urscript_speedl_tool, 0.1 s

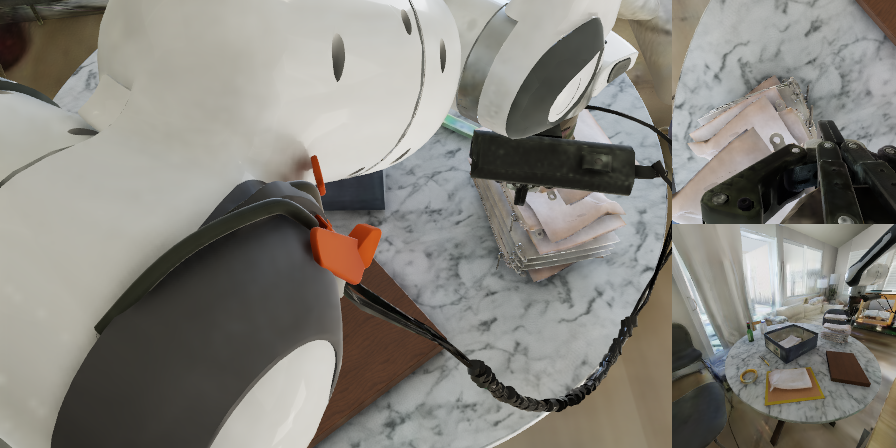R 157 663 470, 0 100 0, -98 0 22, 1. Camera 869, -7 83 55, 100 9 0

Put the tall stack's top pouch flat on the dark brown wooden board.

speedl(in_tool([0.000, 0.000, 0.000, 0.00, 0.00, 0.00]), a=5)
rq_move(254)
